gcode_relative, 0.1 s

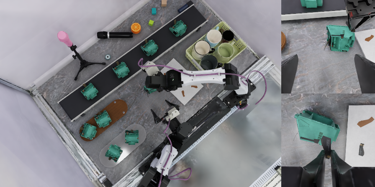R 321 47 117, 46 4 -89, 10 -100 1, 8. L 218 115 153, 99 -9 -11, -10 -100 -2, 82. Camera 138 300 1402, 15 -12 -98, -62 -78 0

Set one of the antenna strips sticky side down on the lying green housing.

T1 G91 G1 X-0.4 Y0.7 Z-2.0 A0.0 B0.0 C0.2 S4.2
T2 G91 G1 X0.0 Y0.0 Z0.0 A0.0 B0.0 C0.0 S82.9
